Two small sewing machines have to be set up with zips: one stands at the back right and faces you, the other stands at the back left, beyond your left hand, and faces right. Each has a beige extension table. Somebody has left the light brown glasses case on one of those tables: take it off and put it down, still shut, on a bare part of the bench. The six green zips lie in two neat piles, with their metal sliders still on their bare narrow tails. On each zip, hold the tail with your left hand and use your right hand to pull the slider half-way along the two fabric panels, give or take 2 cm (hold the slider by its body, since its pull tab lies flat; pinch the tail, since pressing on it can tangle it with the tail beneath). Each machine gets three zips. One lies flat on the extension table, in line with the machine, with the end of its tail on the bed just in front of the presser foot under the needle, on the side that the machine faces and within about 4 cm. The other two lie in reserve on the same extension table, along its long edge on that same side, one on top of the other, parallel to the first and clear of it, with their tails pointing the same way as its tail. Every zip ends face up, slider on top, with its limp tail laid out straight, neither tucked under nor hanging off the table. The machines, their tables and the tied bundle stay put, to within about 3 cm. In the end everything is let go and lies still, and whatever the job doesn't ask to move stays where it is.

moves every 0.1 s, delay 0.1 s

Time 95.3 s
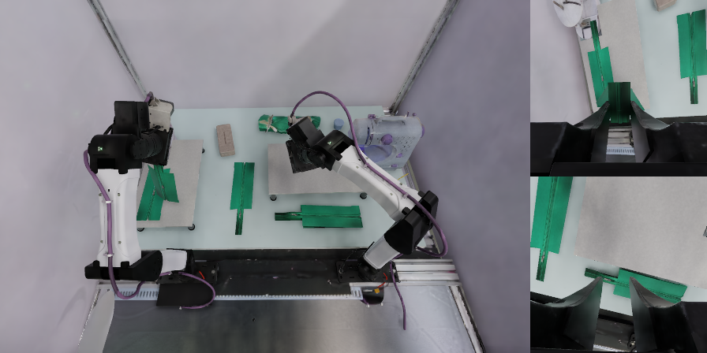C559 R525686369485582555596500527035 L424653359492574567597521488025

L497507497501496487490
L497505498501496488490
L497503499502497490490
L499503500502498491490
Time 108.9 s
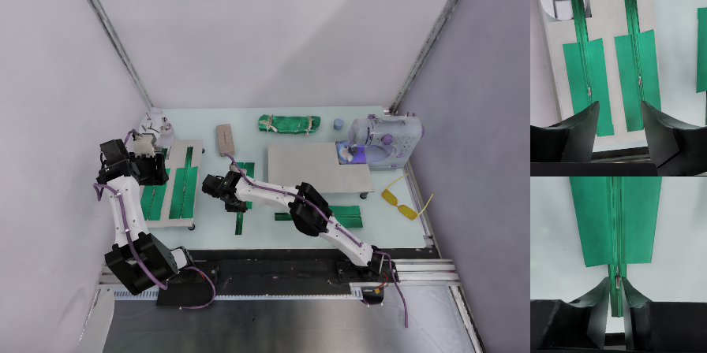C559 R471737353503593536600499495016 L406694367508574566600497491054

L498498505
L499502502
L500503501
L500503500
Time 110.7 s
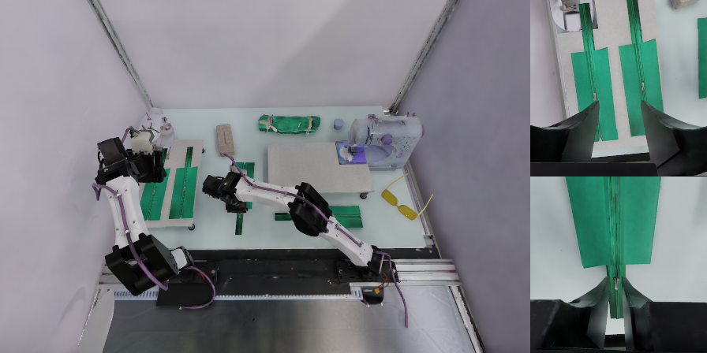C559 R472739353504593536600498495016 L405692369507572569600499491054

R497498503 L501502499
R497499503 L501502499
R497500503 L501502499
R497502503 L500502499
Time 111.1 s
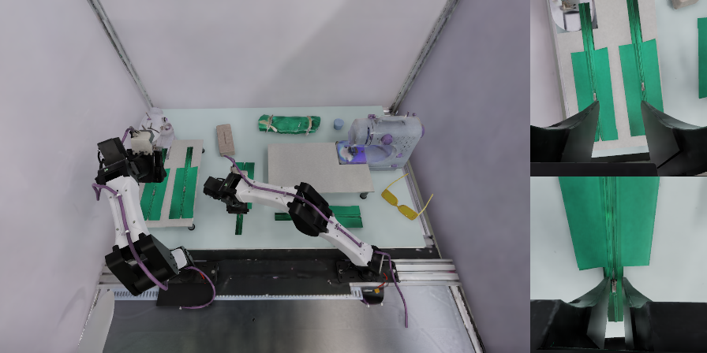C559 R472740353505593535600497495015 L405692369507572569600499491054

R497502502
R497501502
R497501502
R497502503
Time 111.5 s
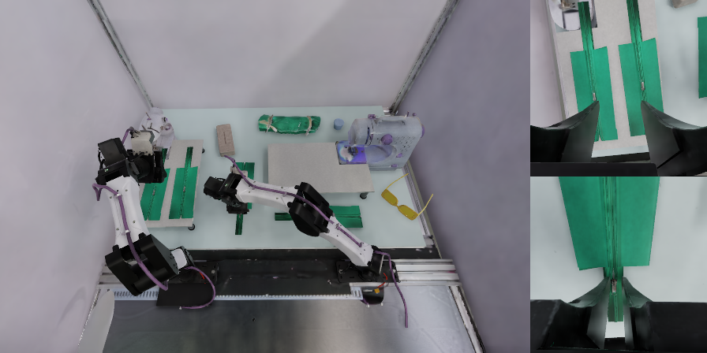C559 R472740353504593536600498495015 L405692368507572569600499491054

R497502503
R497502503
R497502503
R497502502
R497501502501499500490
R498500501500500500490
R498500501500500500493
hold
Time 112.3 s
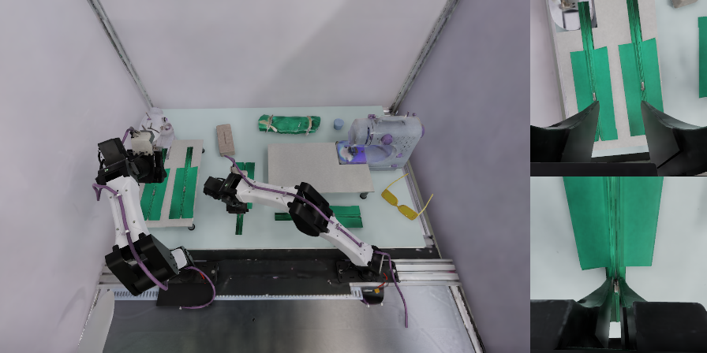C559 R472740353503593536600498495008 L405692368507572569600499491054

L504501492497504500500
L509502485495508501500
R499488500 L516503474491514501500
R499477500 L523502466490520502500
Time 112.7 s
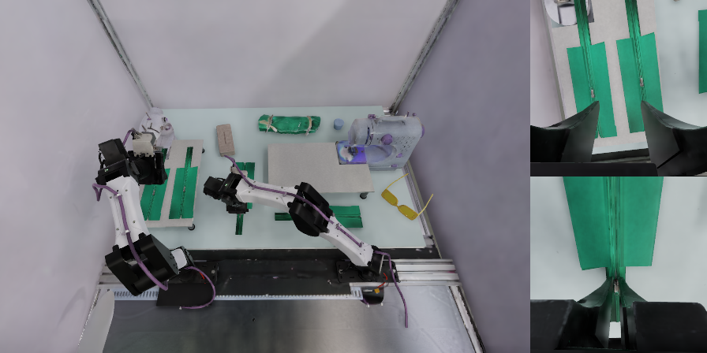C559 R472740353504593536600498495008 L406694366509575566599499488054

R500462500 L525499466490522503500
R500450500 L526494469492523503500
R502448499 L524491474494522503500
R510450498500499498500 L522490477495521503500
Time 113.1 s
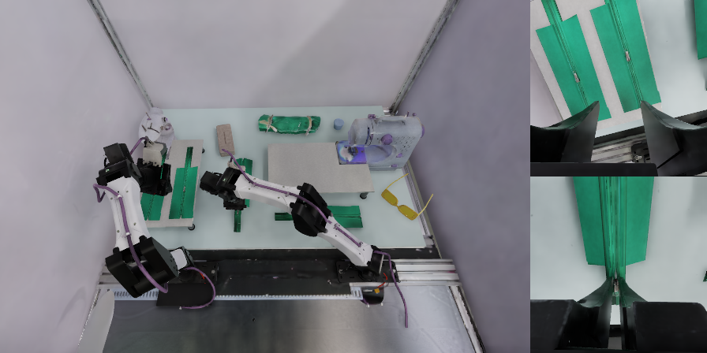C559 R470730354502593537600500495008 L412697356517583552596498472054

R519455496500499496500 L520491478495521503500
R524460496500498495500 L519491480496519503500
R532463497502497496500 L518491480496519504500
R538463500504496497500 L517492481496519505500
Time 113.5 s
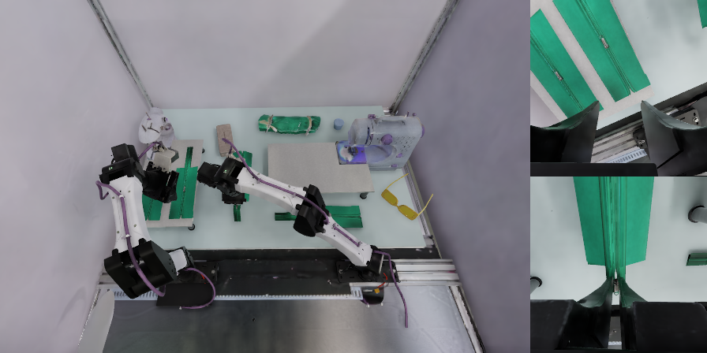C559 R472719353503593536600499495008 L418698350524588541589497455054

R541458503506495499500 L515492482496518505500
R537446510510495506500 L513492482496517506500
R535445514513494508500 L512493483496517507500
R536454513512494507500 L512493484496517507500
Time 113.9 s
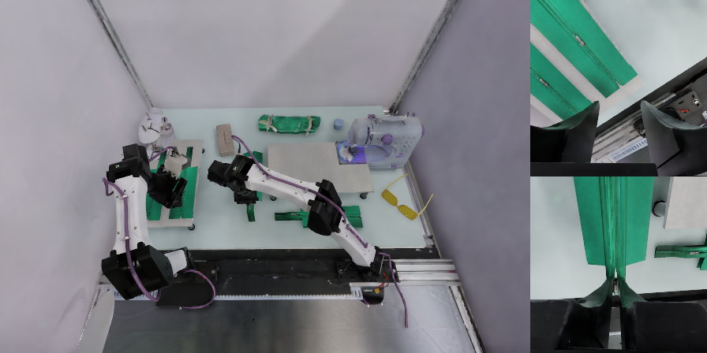C559 R485714351508593535600492499008 L423699345528591531580496440054

R536460513513493506500 L512493484496517508500
R537465513512493505500 L511494485496517508500
R537467513512493504500 L510494486496516508500
R537465513513494505500 L511495485496518509500
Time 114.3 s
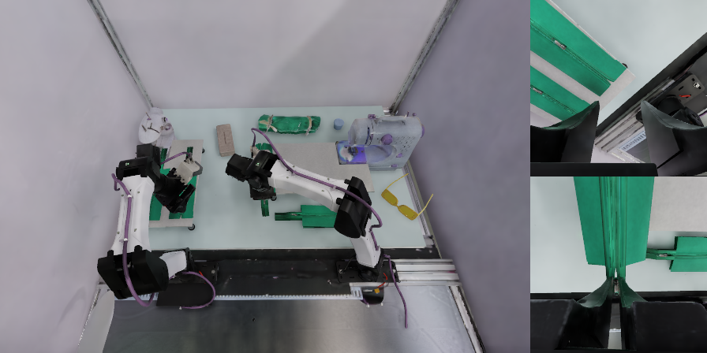C559 R497706352504592540600494503008 L428700341526594520568497427054

R538466513513494505500 L512497484495520510500
R535470511512494504500 L513498484495522511500
R530472511511494504500 L513499484494523512500
R519477510510495504500 L512501485494523512500
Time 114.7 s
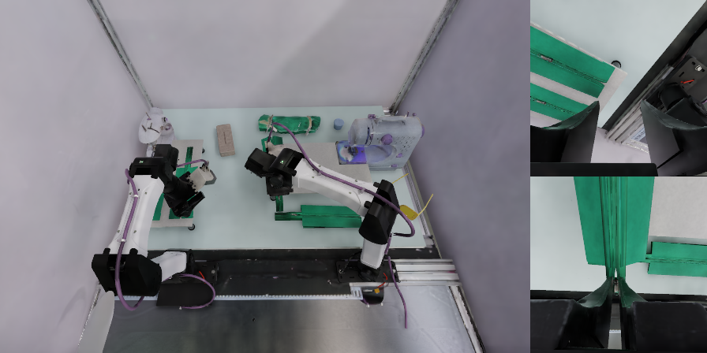C559 R509700353500589545600496507008 L433700338521597511551499414054

R513482509509496503500 L511502485494523513500
R507486507508497503500 L510504487495522514500
R504487507507498503500 L509504488495522515500
R503487507507499503500 L507506488495522515500
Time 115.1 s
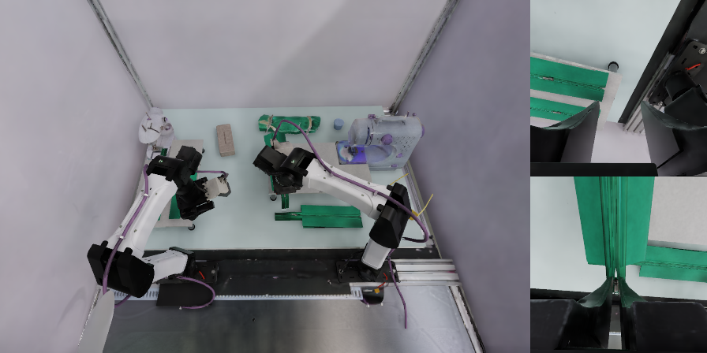C559 R513699354498588548599496511008 L439701335512599504527501404054

R502485507507500503500 L506506489496521516500
R503486506506500503500 L505506491497521516500
R503486506506500503500 L505505493498522516500
R503487505506500503500 L505505494499522516500
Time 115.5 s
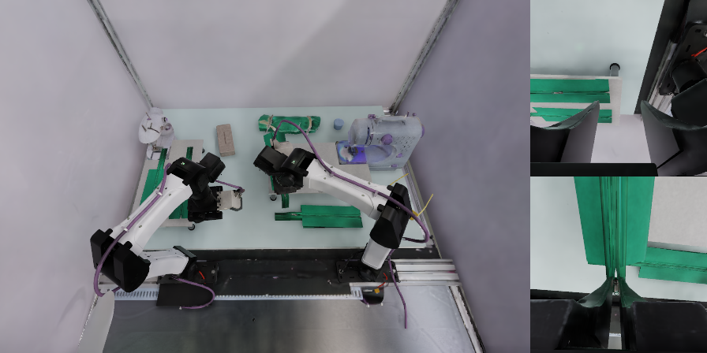C559 R513698354498587549599496512008 L444703333499600501503501400054

R502490504504500502500 L505505495500523516500
R501496503 L507504496501523516500
R499502502 L509503498502523516500
R499503501 L511503500503523515500
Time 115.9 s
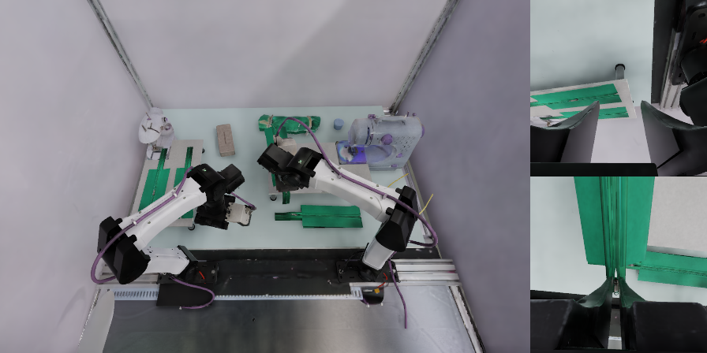C559 R514694355495585553599498511008 L449705332487599503479500402054

R498503500 L513502501505523515500
R499503499 L515501502506523514500
R499503499 L518501503507523514500
R499503499 L521500505508523514500
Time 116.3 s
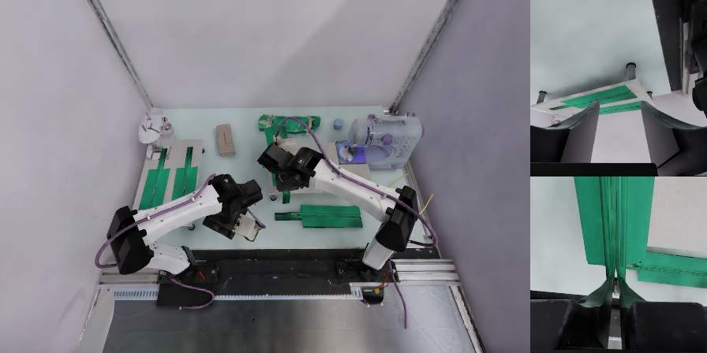C559 R514694356495585553599498511008 L456707331476596511455499410054

R499503499 L524499506509523513500
R499503500 L528496508511523512500
R499503500 L532494510512523510500
R499502499 L537491512513524509500
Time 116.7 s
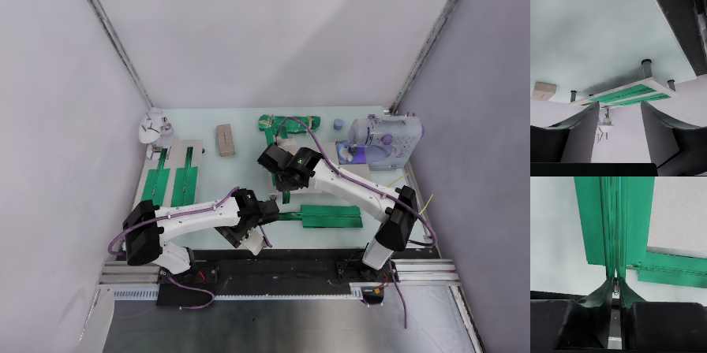C559 R513695356496585553599498511008 L463710330468592524435497424054

L541489513513524508500
L545487514514524507500
L548486514514524507500
L536487513512518505500
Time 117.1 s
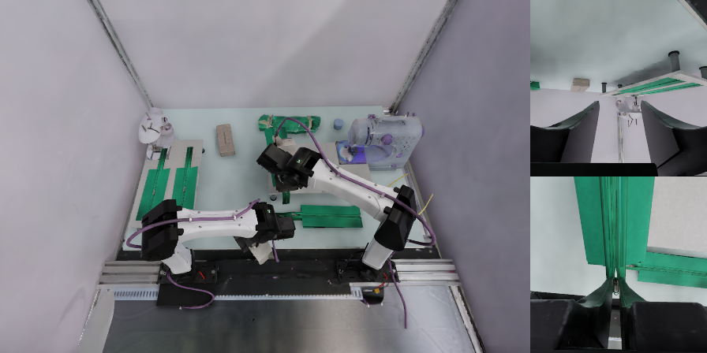C559 R513695356496585553599498511008 L475710331468586540419497441054

L537486513512518504500
L538485514512518504500
L537484512511517504500
L543485512512517504500
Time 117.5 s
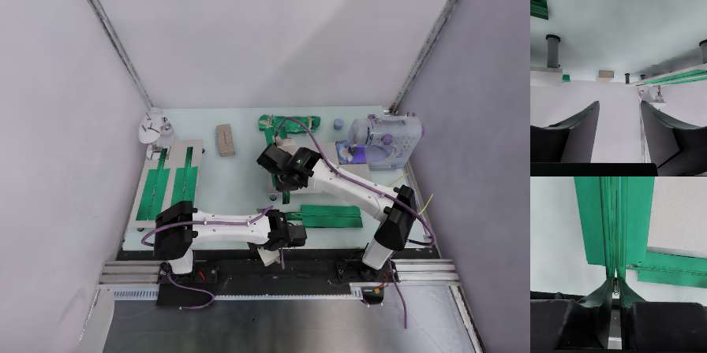C559 R513695356496585553599498511008 L486709334472581552411499455054

L545484512512517504500
L546484512512517503500
L544484513512516503500
L538483512511514502500
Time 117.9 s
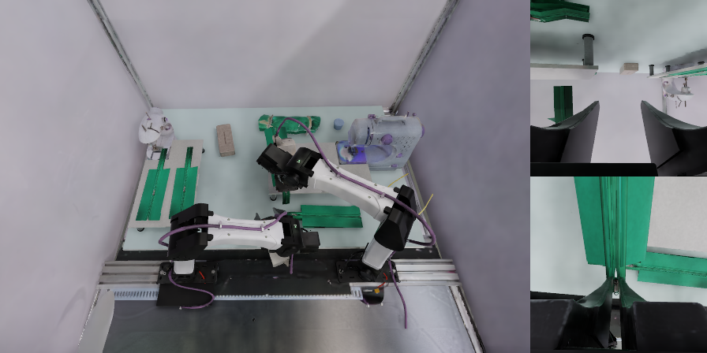C559 R513695356496585553599498511008 L498709335479576562405499469054

L534483511510513502500
L529484509509511502500
L525484508508509502500
L522485507508507501500
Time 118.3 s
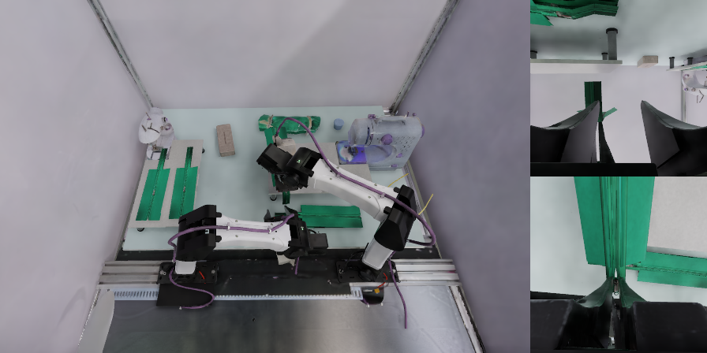C559 R513695356496585553599498511008 L507708337485572568402499480054

L519486507507506501500
L516486507507505501500
L515486506506505501500
L512486506506504501500
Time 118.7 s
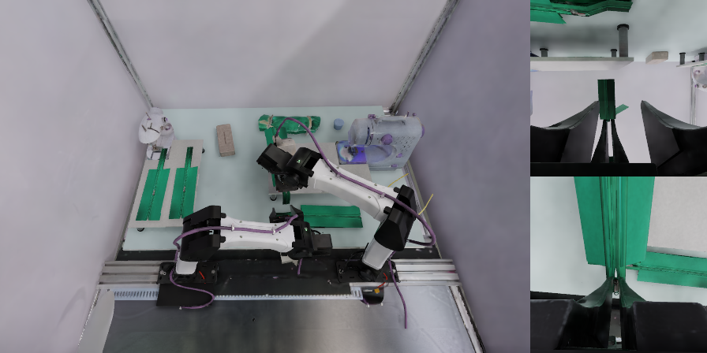C559 R514695356496585552599497511008 L511707338488570570401499484054

L512487505506504500500
L512487505506504500500
L511487505505503500500
L509487505505502501500
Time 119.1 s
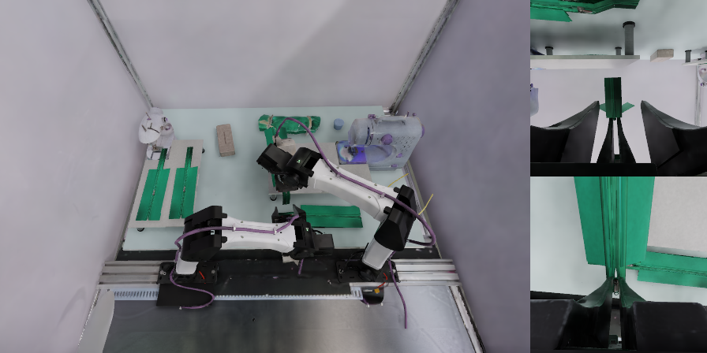C559 R514695356496585552599497511008 L513707338490569572401499487054

L507487504505502501500
L505488504505502501500
L504488504504502501500
L504488504504501501500
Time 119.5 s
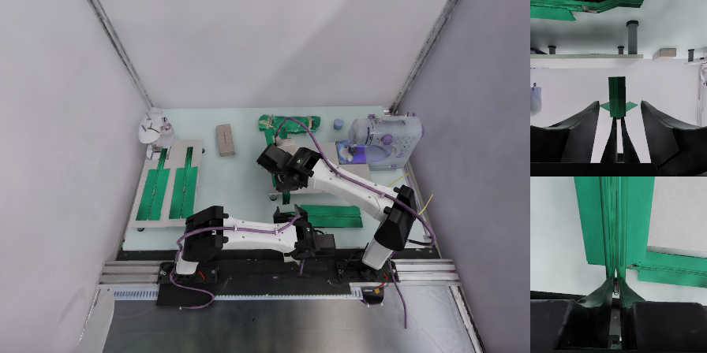C559 R513695356496585552599498512008 L514707339491569572401499488054

L503489504504501500500
L502492503
L498497502
L497499501
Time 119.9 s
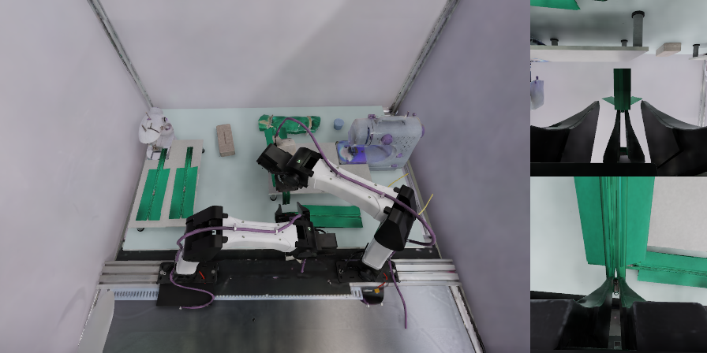C559 R513695356496585552599498512008 L516704340492566575401501489054

L498500500
L498501500
hold
hold
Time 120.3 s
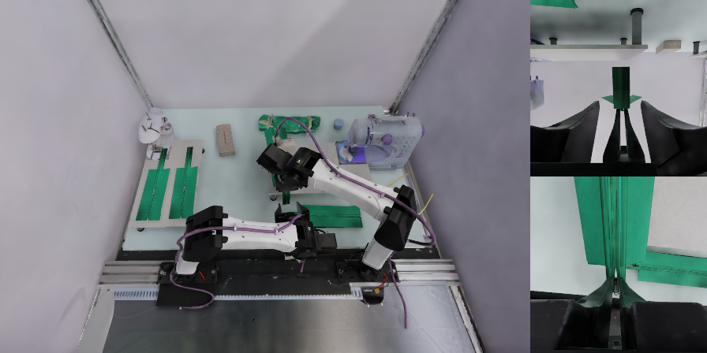C559 R513695356496585552599498512008 L516704340491566575401500489054

hold
L498503503
L498505507
L497508513499499500500
L496510517
L496511518
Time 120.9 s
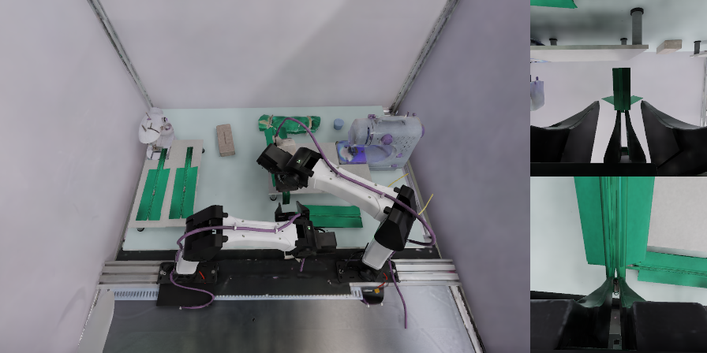C559 R513695356496585552599498512008 L515704341491566575401499489054

L498509515
L500507512
L500506511
L499505509
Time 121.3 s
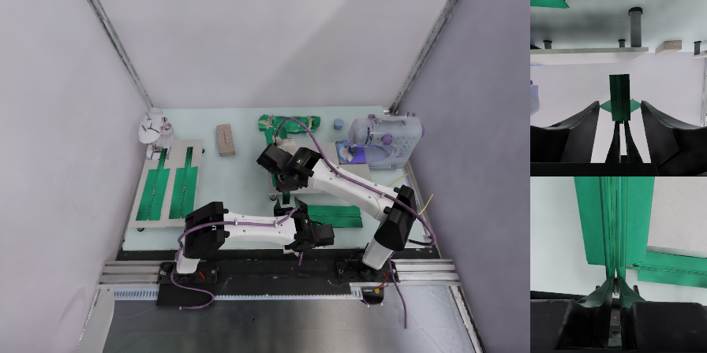C559 R513695356496585552599498512008 L515706345490566575401498488054

L498504510
L498503510
L498502509
L498501507
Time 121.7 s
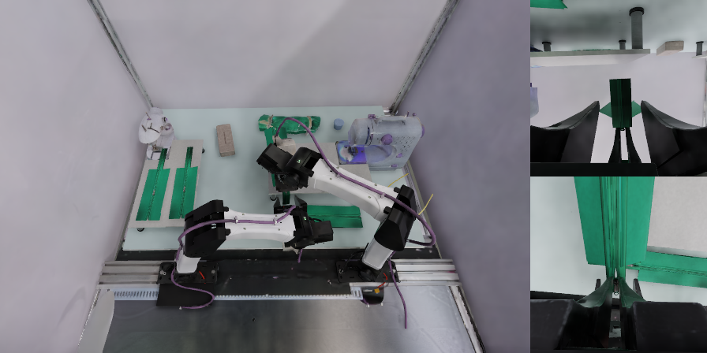C559 R513695356496585552599498512008 L514707348489566575401497489054

L499500505
L499500503
L498500502
L498500502
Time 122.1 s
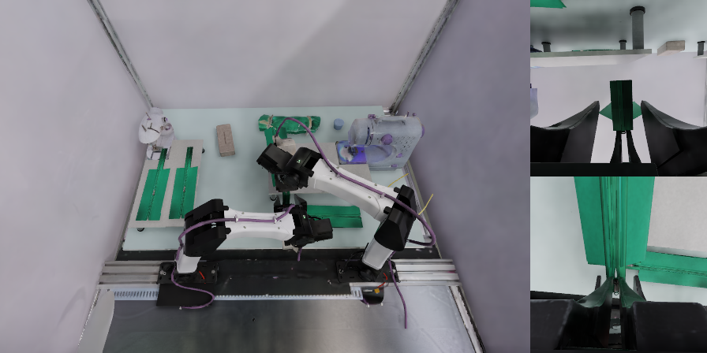C559 R513695356496585552599498512008 L515708349490566575401497489054

L497500502
L498499502
L499498501
L501497500
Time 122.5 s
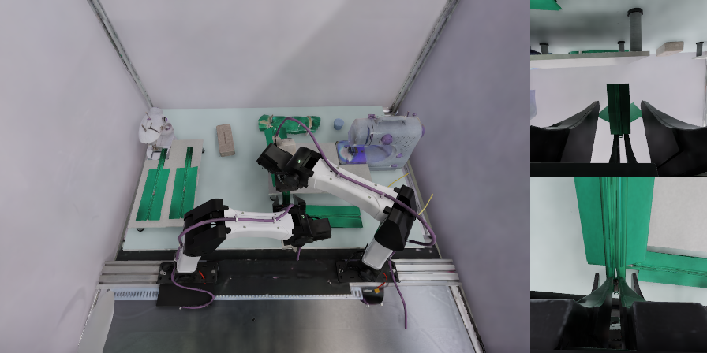C559 R513695356496585552599498512008 L514708349489566575401497488054

hold
hold
L500502499
L500502499
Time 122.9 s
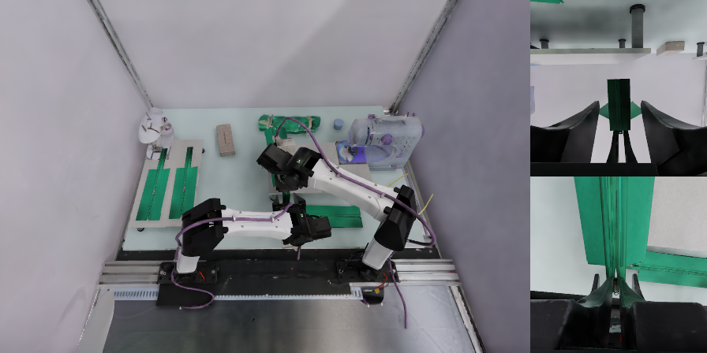C559 R513695356496585552599498512008 L514707350490566575401499488054

L500502499499499501460
L500502499499499501460
L500502499499499501470
L501501499500499500489
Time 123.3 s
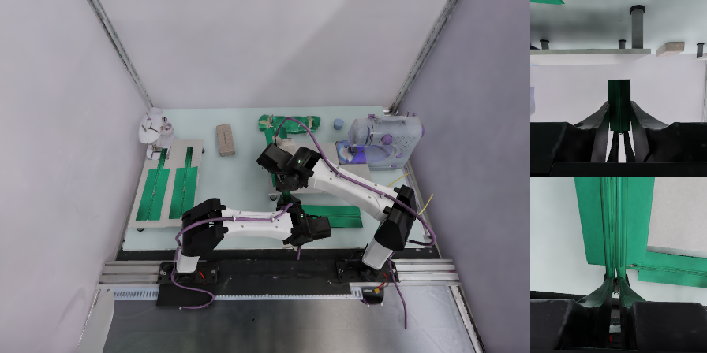C559 R513695356496585552599498512008 L514707349490566575401499488024

L501501499500499500489
L501501499500499500489
R499499507
R499497514
R497495525 L501501500
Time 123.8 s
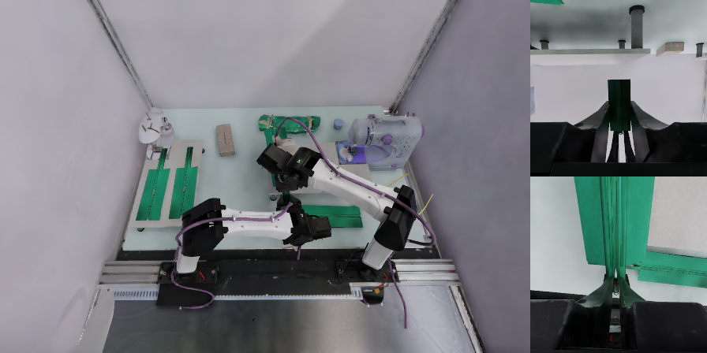C559 R513695356496585552599498512008 L514707349490566574401499488024

R495495537 L501504500
R493495546 L500506499
R494496547 L500506499
R494493551504501500500 L501505497
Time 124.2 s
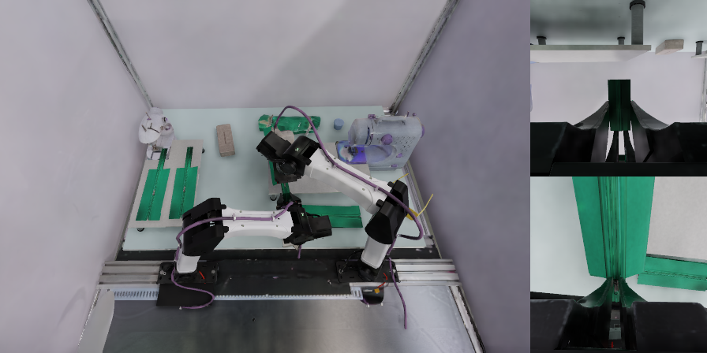C559 R512693362495588548599498512008 L513706351489565575401499486025

R495490557507502500500 L503505495
R496488563509502501500 L504505493497503500490
R496486566512503501500 L504507490496503500490
R497486564514504502500 L505508489495503500490
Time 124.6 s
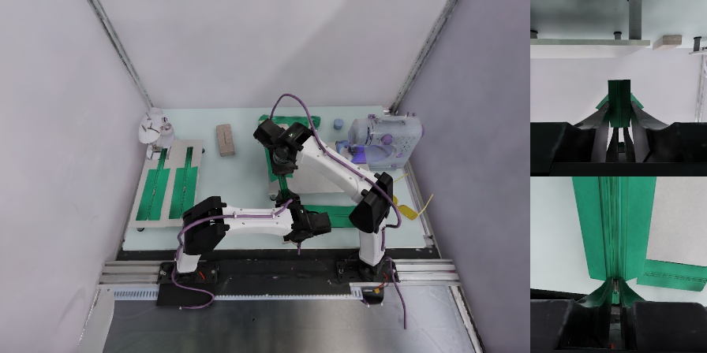C559 R510693368496591541599498515008 L512705353487562577401500484025

R498488556513504502500 L504508489495503501490
R498493542510502500500 L503507492496502501490
R497497534508501499500 L501505495497502501490
R497500527505501499500 L500503498
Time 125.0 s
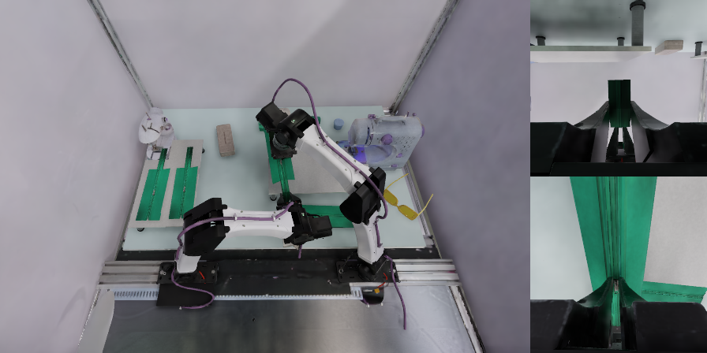C559 R510689382494587549599500512008 L514707350489565575401500486024

R498503522504501498500
R498504519
R498505517 L499498501
R498507515 L499498502
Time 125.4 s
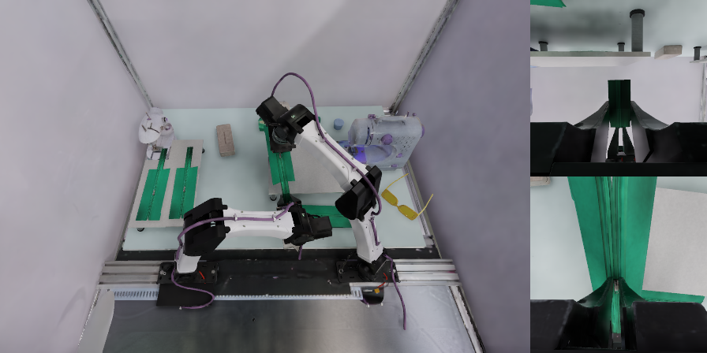C559 R509687387494585552599500512008 L514708349490567573401500486024

R498508513 L499498502
R499509511 L499497502
R500509509 L500496502
R500510507 L501496502
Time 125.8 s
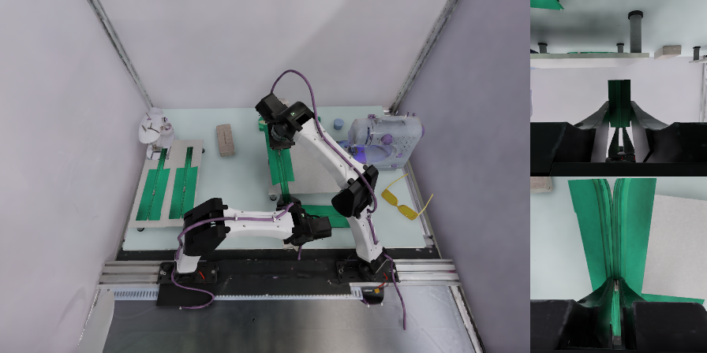C559 R509686389494585553599500511008 L514709349489567573401499486024

R500510506 L501496502
R499510505 L500496502
R499510505 L500496502
R499508505 L500496502
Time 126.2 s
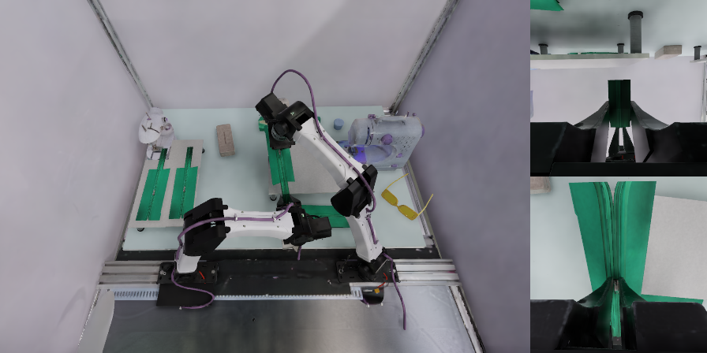C559 R509687389495585553599499511008 L514709349489567573401498487024

R499504504 L500495502
R498501503 L500495502
R498500502 L500495501
R498499502 L500495501
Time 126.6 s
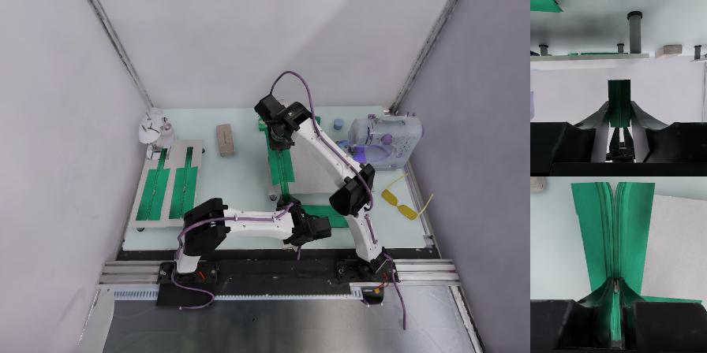C559 R509689390496586552599498511008 L513709349489567573401497487024

R499498502 L500496501
R499498502 L501496501
R499499501 L501497501
L501497500
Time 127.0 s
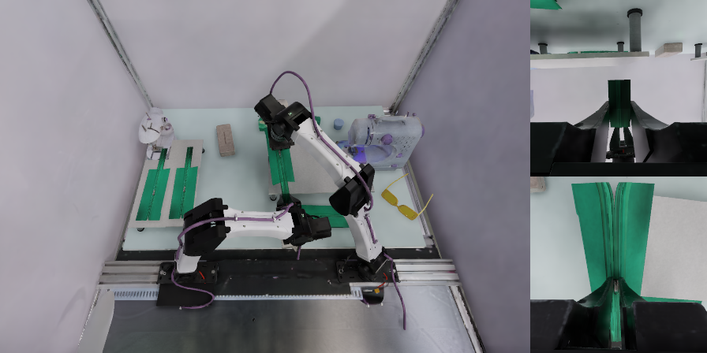C559 R509689390497585552599497511008 L513708350489566574401497487024

L501498500
L501498500
R499500501500500501529
R499500501500500501528
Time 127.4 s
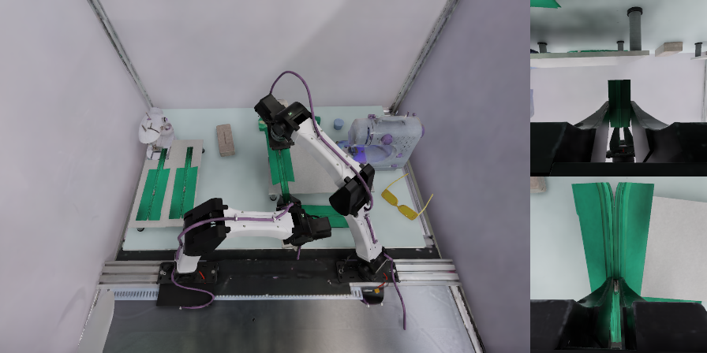C559 R509689391496585552599498511010 L513708350489566575401497487024

R500500499499500501523
R502502496
R504503495497500499500
R504502494497500499500
